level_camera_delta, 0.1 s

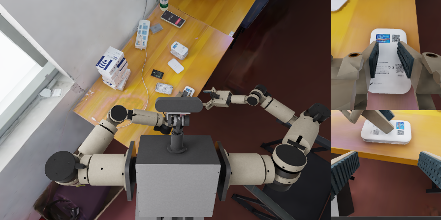R 232 1171 441, -68 67 29, 39 0 92, 75. L 145 1182 474, 33 70 63, 89 -1 -45, 27. Camera 1215, 1 95 30, 100 -1 0

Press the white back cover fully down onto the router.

R500500500500500500501 L500500500500500500499
